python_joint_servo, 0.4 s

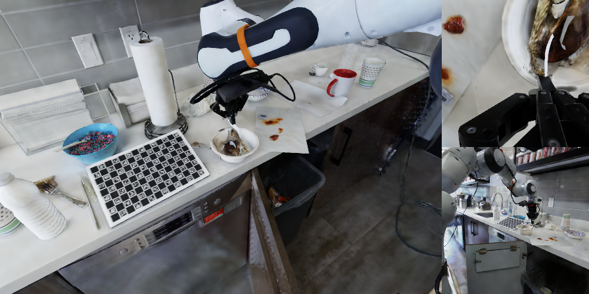R joints 25 41 -14 -73 3 112 16, 714 171 94, 0 -12 -99, 5 99 -12, 2. Camera 178 514 530, 66 -36 -65, -52 -86 -5
arm.servo_j([0.444, 0.716, -0.249, -1.272, 0.048, 1.960, 0.277])
arm.gripper.move(0.002)

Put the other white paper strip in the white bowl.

arm.servo_j([0.525, 0.607, -0.225, -1.475, -0.011, 2.054, 0.224])
arm.gripper.move(0.000)
